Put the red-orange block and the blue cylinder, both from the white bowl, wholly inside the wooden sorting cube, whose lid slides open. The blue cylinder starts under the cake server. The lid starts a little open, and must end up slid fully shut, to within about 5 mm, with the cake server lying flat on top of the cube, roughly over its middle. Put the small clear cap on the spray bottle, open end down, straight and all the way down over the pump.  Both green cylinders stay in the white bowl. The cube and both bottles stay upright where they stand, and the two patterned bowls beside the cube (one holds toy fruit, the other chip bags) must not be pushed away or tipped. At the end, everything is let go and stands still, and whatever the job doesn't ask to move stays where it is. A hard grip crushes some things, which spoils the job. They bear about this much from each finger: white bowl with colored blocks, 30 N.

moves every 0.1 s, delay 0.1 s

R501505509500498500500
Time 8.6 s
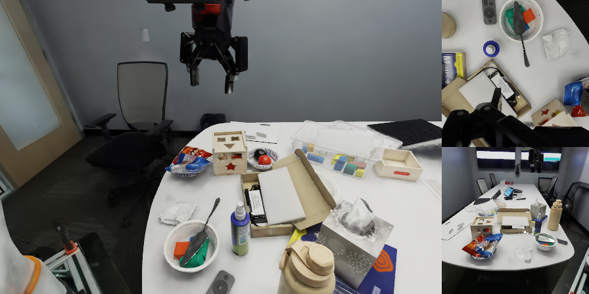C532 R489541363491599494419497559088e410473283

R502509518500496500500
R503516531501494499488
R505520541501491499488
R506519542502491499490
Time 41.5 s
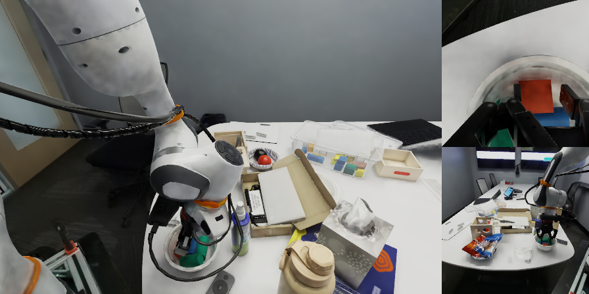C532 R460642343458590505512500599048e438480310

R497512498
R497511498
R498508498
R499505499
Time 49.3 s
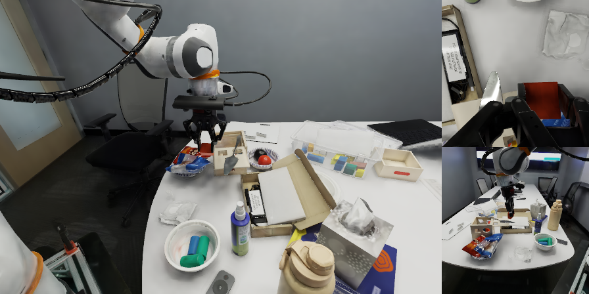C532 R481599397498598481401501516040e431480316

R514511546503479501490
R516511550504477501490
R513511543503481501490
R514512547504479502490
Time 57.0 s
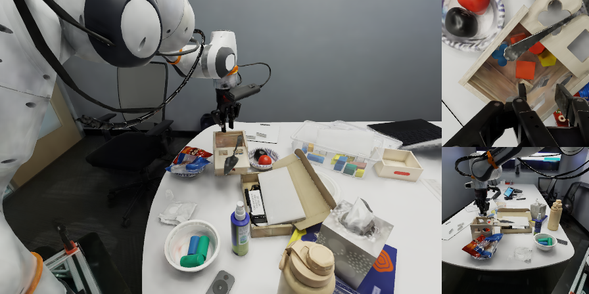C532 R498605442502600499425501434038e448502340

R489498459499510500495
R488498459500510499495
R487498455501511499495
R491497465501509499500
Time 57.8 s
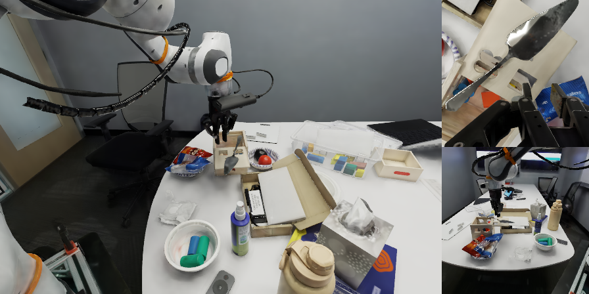C532 R492605418500600496415498447028e441488326

R491495466501509499495
R491495464501509498495
R489496459501510498500
R492496469501508498500
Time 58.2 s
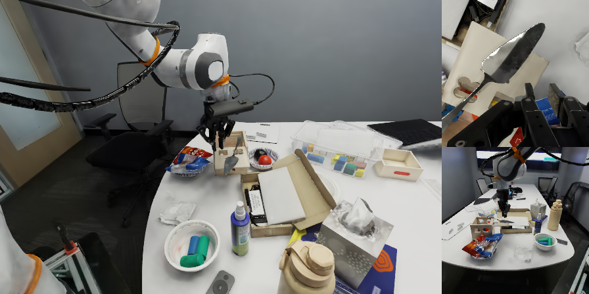C532 R489605407500600495411498454023e436482319

R492495468501508498500
R492495466502509498500
R491496461502510499500
R494495470501508499500
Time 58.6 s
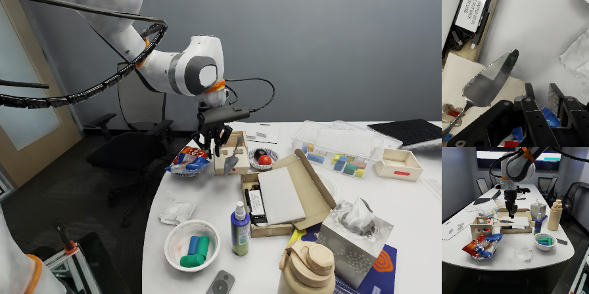C532 R485605396500600495408498461023e431478312

R493496469501509498491
R492497468501509498491
R491499462501510498493
R494497472501508498500
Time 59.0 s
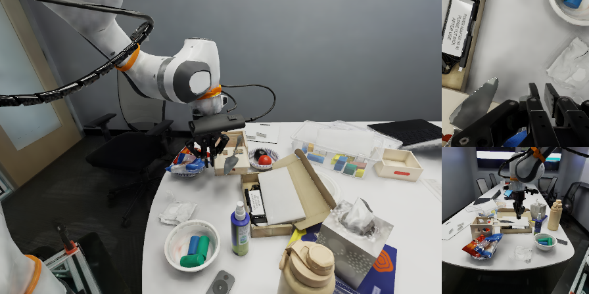C532 R482606384499600494405497469014e426476305

R495498470501509497496
R494500469501510497500
R493503464501511498500
R496501473501508498500
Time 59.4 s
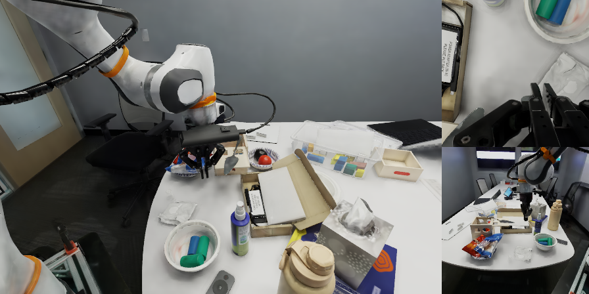C532 R479607373499600494403498477010e421474299

R496504473501508498490
R496506472501509497490
R495511467501511497492
R498507476501508497500
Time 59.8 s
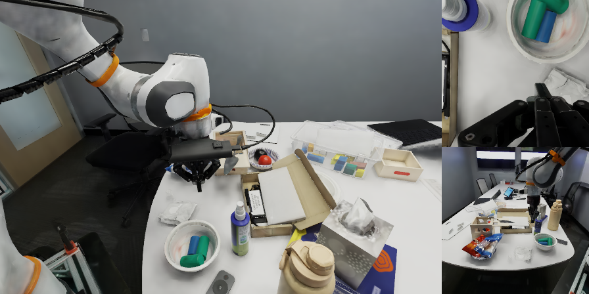C532 R476611362498600493401497485000e417473294

R498511477501508497500
R499516478501509497500
R499522475501511498500
R501517482501508498500
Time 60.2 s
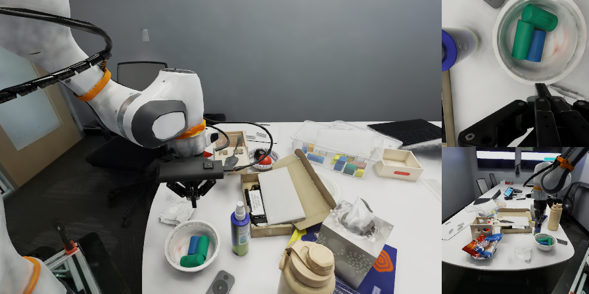C532 R473616353498600494400498494000e414473292

R503521487500507498500
R505523493500507498500
R505527495500506498500
R506528496499505498500
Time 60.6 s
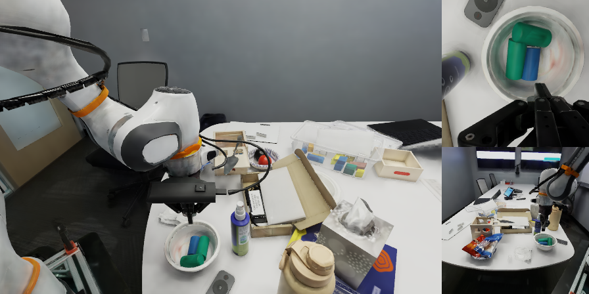C532 R470623346498600495400498502000e415473292

R508522500499504498500
R509519503499503499500
R510516507
R510515508
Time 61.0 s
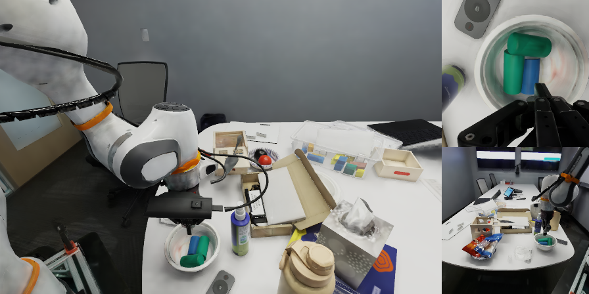C532 R469629343498600494400499506000e420473296

R510514508499501498500
R510513508
R510512509
R510512509500501499500
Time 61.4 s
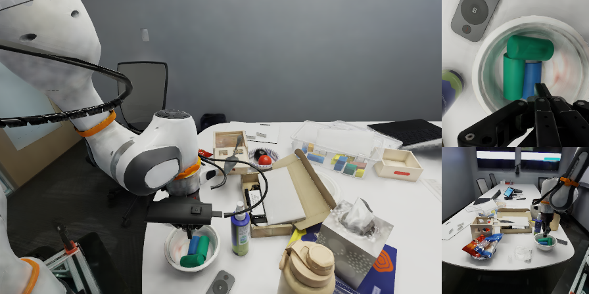C532 R469633343499600494400499508000e424474299

R510511509
R510508509
R510505510
R511503510
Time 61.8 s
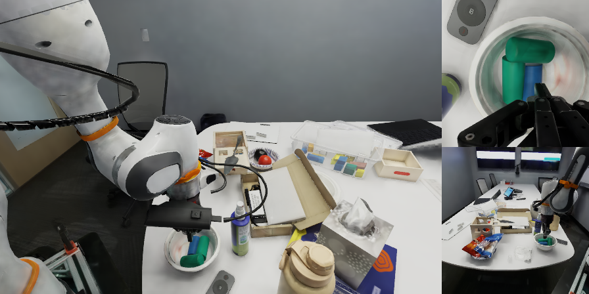C532 R469635342498600494400499509000e426475301

R511502511
R511502511
R509502510
R506502508
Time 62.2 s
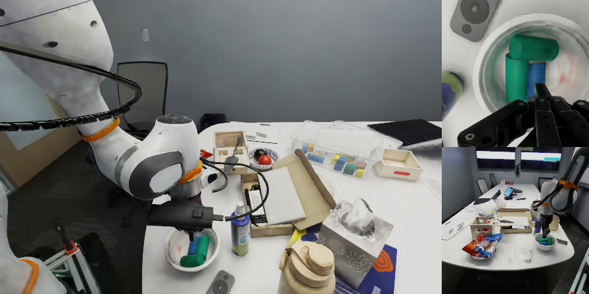C532 R471635343499600494400500509000e428475302

R503502505
R501501502
hold
hold
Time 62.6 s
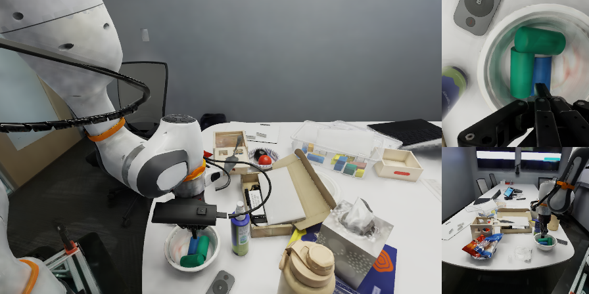C532 R472636345499600494400500508000e430476303

R499498499
R499498499
R499498499
R499498499
R499498499
R499498499
R499498499
R500502492
R500506485
R501511482
R501514481
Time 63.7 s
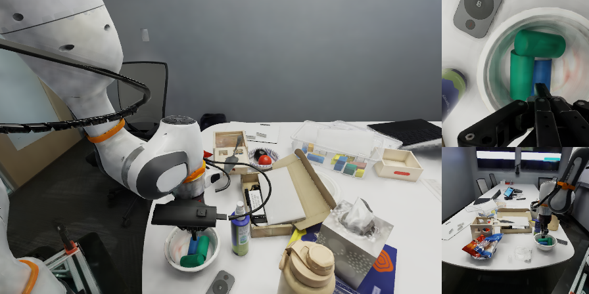C532 R472637344499600494400500508000e430476303

R501512487
R500514493
R501515497
R501513499
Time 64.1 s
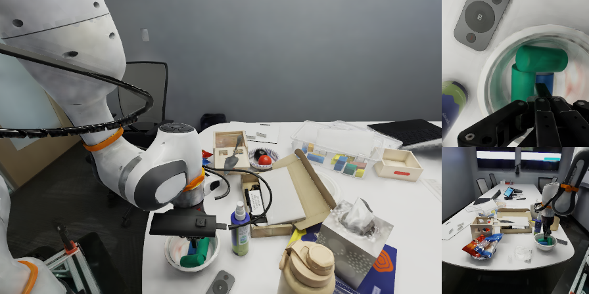C532 R472639340500600494400500508000e432476303

R501514499
R501514500
R502514500
R502515501
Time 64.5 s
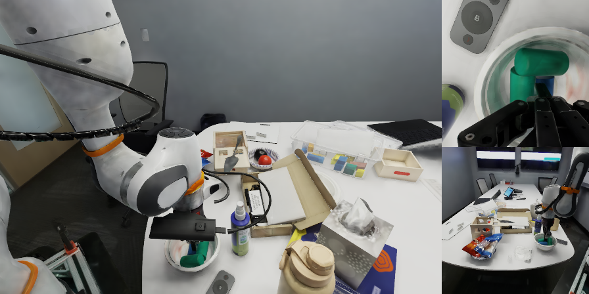C532 R472641339500600494400500508000e435477305

R502515503
R501514504
R502512504
R502509504
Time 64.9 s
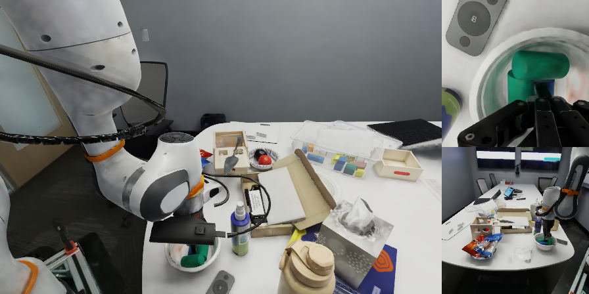C532 R471643339500600494400500508000e437478306

R503508503
R503508503
R503508503
R502507503
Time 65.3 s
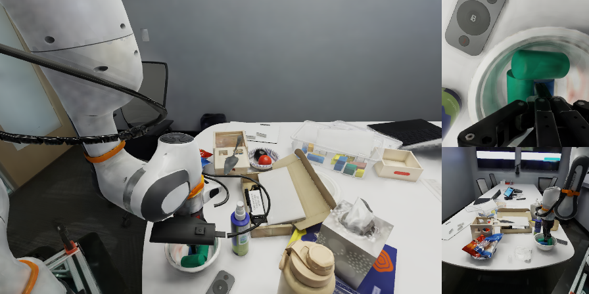C532 R471644339500600494400500508000e438479307

R502507503
R502507503
R502507503
R502507502
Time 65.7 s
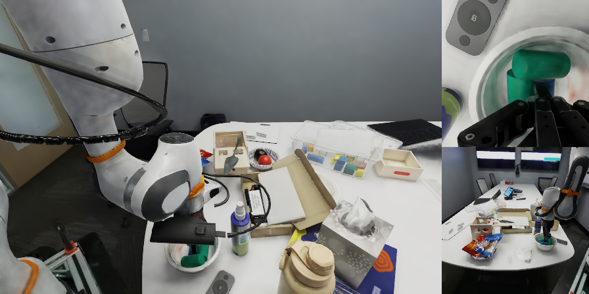C532 R472644339500600494400500508000e438479307

R501507502
R501507502
R501507502
R497507503500499501514
R493507503500499501507
R491508503499499501512
R500500500500500500500
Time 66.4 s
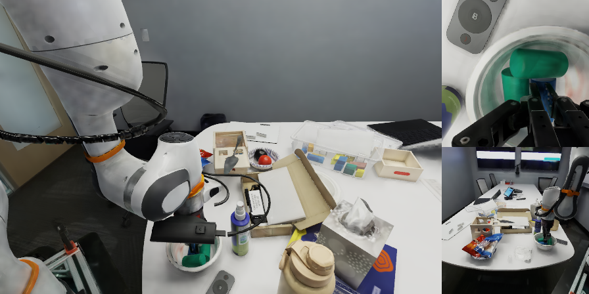C532 R472644340500600494400501508010e437479307

R500500500500500500507
hold
R499500498
hold
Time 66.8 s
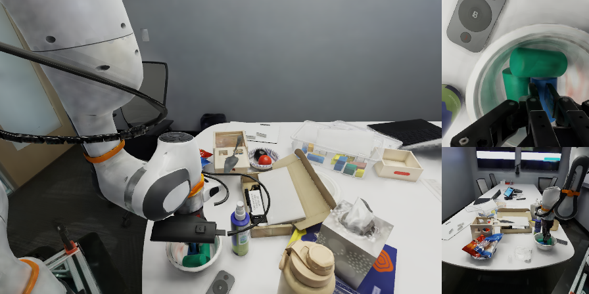C532 R472644340501600494400501508015e437479307

R503498500499497501486
R506497501499495501486
R507496502499493502488
R506499500498495502500
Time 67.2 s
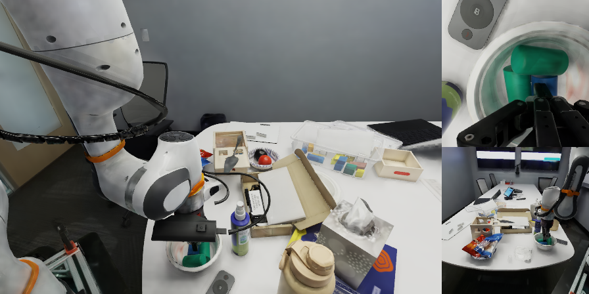C532 R472643341501600495400501506001e438479307

R504503498498496502500
R502505496498498502500
R500506495498498502500
R499507495
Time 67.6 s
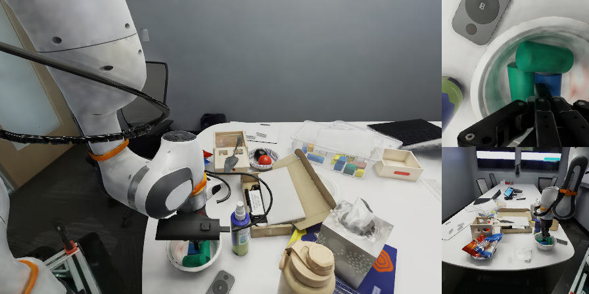C532 R473644341500600495400500503000e438479307

R500505495
R499505495
R499504495
R499504495
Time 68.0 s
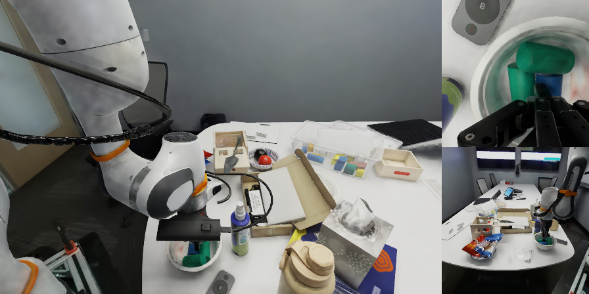C532 R473644341500600495400500503000e439479308

R499504495
R499504495
R499504495
R499504495
R498504496
R498504496
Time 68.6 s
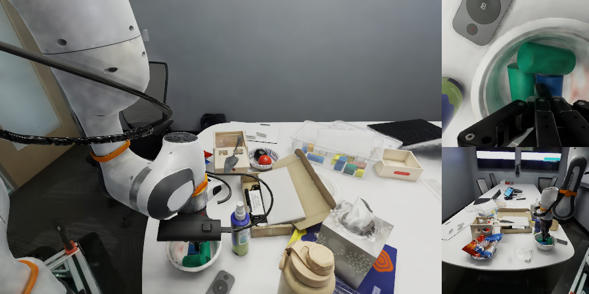C532 R473644341500600494400500502000e439480308

R498503496
R498503496
R498503496
R498503496
R498503497
R498503497
R498503497
R497503497
R495504497
R493503497
R495500500500500499514
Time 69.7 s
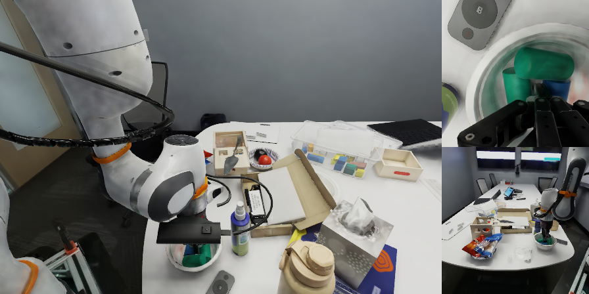C532 R472646340498600493400498502000e441480309

R496496504501500498507
R496494506502501498512
R495494507502501498500
R496494507502502498507
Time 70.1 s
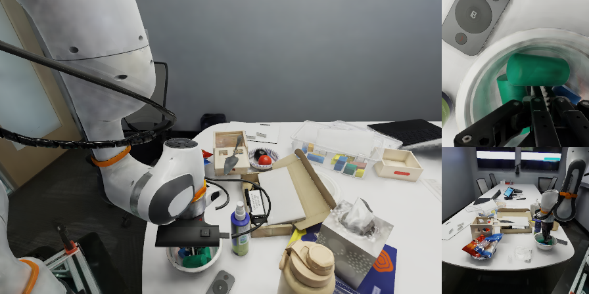C532 R471648338498600491400498500009e442481310

R497494507502502498500
R496491507502502498500
R497486507502502498500
R497482507502502498500
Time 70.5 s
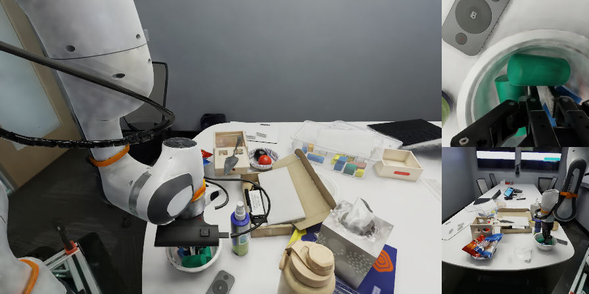C532 R471647338498600492400498500015e441481309

R497477507502502498500
R495477507503503498524
R494478505503503498524
R493481504503504498521
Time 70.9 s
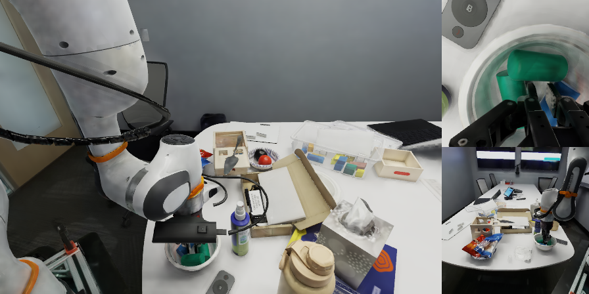C532 R470645341498600494400498502022e439480309

R490485504503505499511
R490488504503504499500
R493489503502503499500
R497489501502502498500
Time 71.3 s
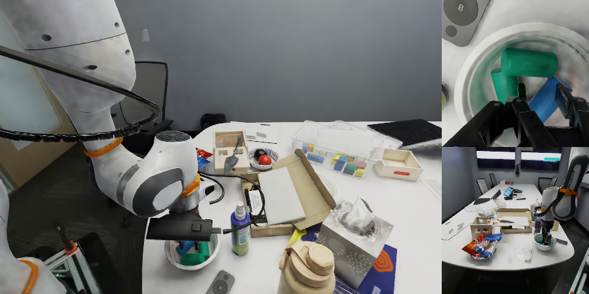C532 R467643342498600495400498506039e436478307

R500489501502501498500
R500489501502501498500
R500489501502501498500
R500489501502501498500
R501489501502501498500
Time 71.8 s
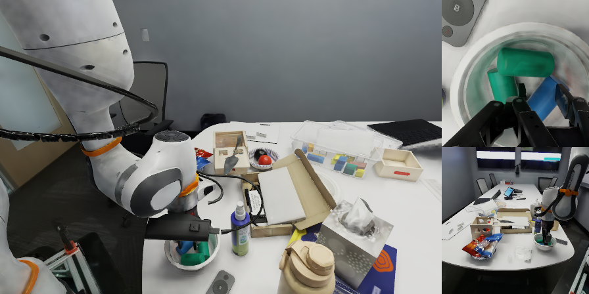C532 R467643342498600495400498506038e435478307

R502491501
R503493501
R502497500
hold
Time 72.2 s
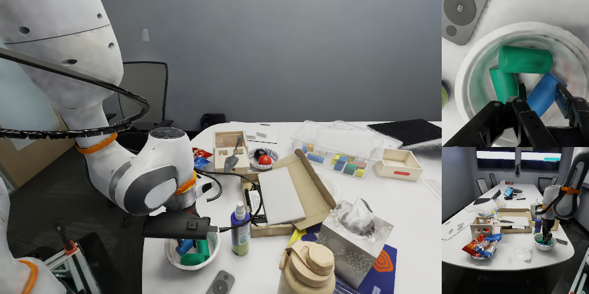C532 R467640342500600497400500507038e432477305

hold
R500502501
R500502501
R500502501
R500502501
R500502501
R500502501
R500502501
R500502501
R501502501
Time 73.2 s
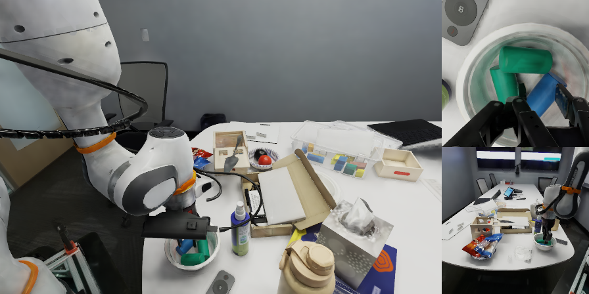C532 R467640342500600497400500507038e432476304

hold
hold
hold
hold
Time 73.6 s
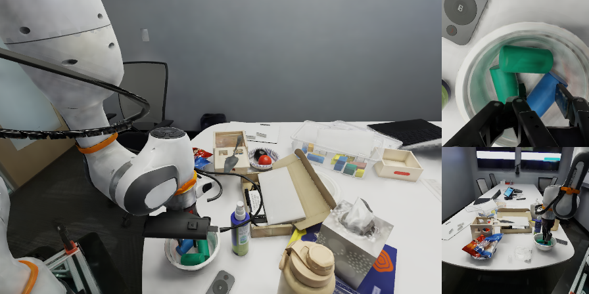C532 R467641342499600497400499507038e432477305

hold
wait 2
R499499501500507502500
R498500502500514505500
R497500503500519507500
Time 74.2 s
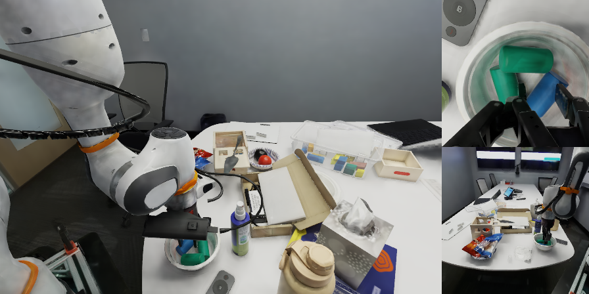C532 R467641342498600497401499511038e432477305

R497500504500520508500
R497500505501521508500
R497501505501522508500
R497501505502522508500
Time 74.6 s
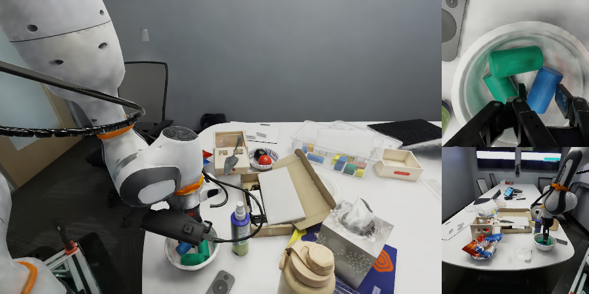C532 R466641343491600499406491532038e432477306

R497501505502522509500
R497501505503522509500
R497501505503522508500
R498501503502516506500
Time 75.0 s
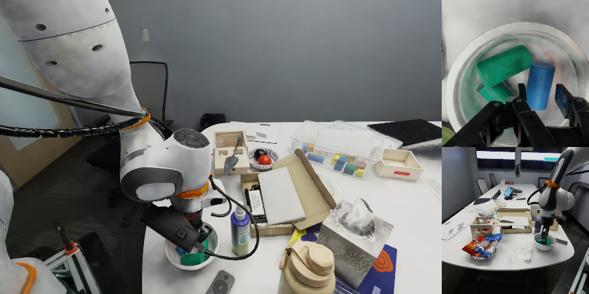C532 R465641344483598505417483552038e433477306

R498501502501509504500
R498500501501504502500
R498500501
hold
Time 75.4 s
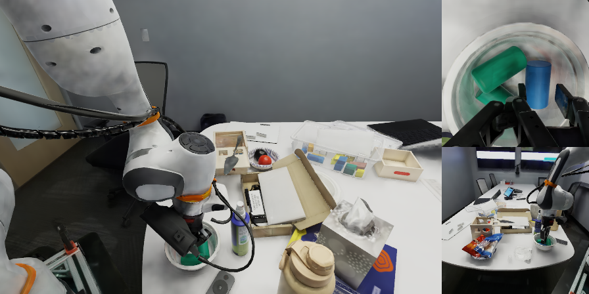C532 R465641345481598508423480560038e434478307

hold
hold
hold
hold
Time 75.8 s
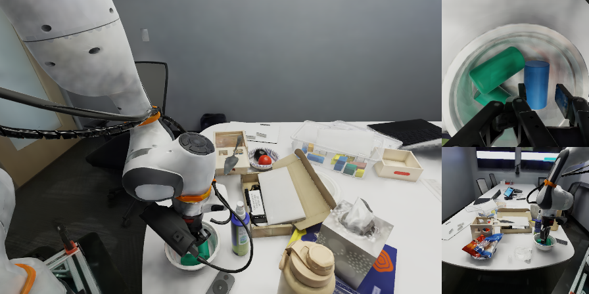C532 R465641345480598509423479561038e434478307

hold
hold
hold
R500504502500501500500
R500509503500502500500
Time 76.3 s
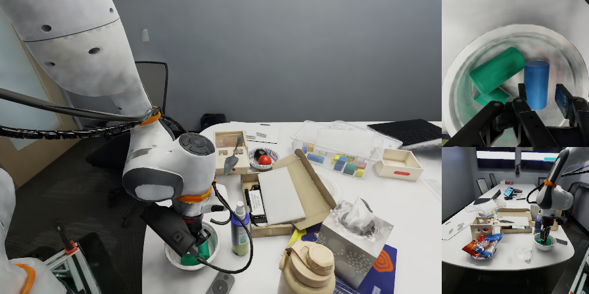C532 R465641345480598509423479561038e434478307

R500509503
R501511502
R502512501
R503510500
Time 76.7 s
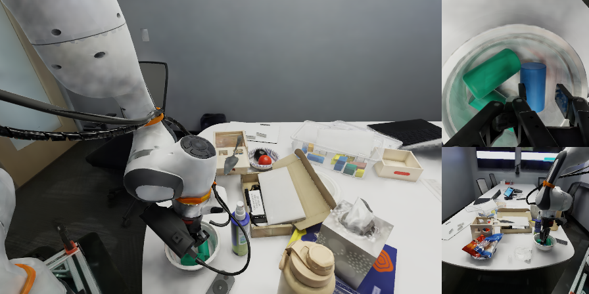C532 R463643346478597509425477562038e436478308

R504511500
R504511500499501497500
R504512500499501497500
R504512500
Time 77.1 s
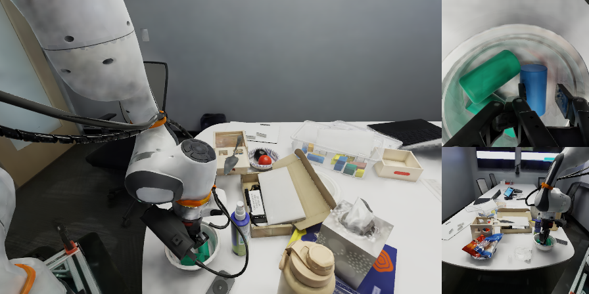C532 R463645346478597509425477562038e438480310

R504510500
R504508499
R505505499
R505504499500500497500
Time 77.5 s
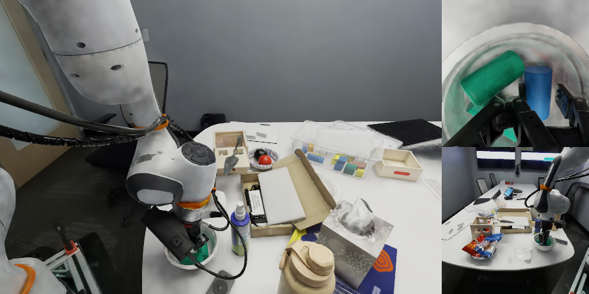C532 R463647347478597509425477563038e441481311

R505503499500500497500
R505503499500500497500
R504502498
R502502498
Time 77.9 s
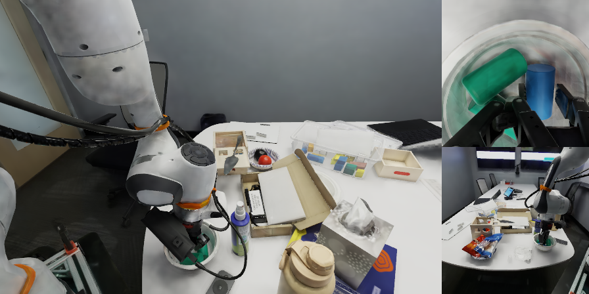C532 R464647347479597509425478562038e441481311

hold
hold
hold
hold
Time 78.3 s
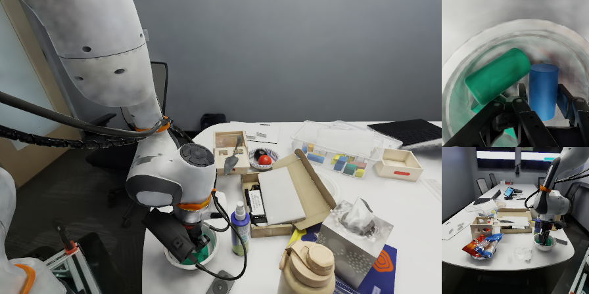C532 R464648346480598509425479563038e442482312

hold
R499500499
R499502500
R499502500500500500462
R499502499499500500462
R499502499499500500465
R500501499499500500469
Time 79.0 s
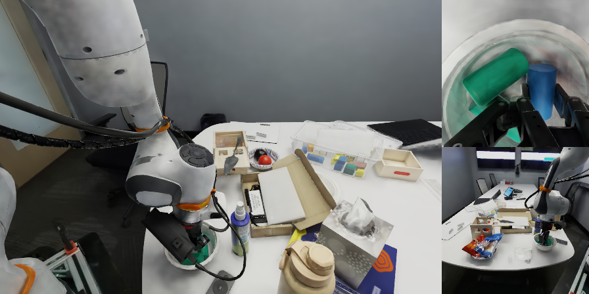C532 R464648347480598509425479562031e442482312

R500501499499500500469
R500501499499500500469
hold
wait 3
R500496500
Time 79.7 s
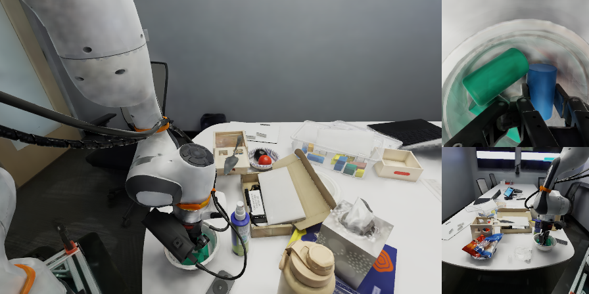C532 R464648347480598509425479562031e442482312

R501491500
R501486500
R501481500
R500472501
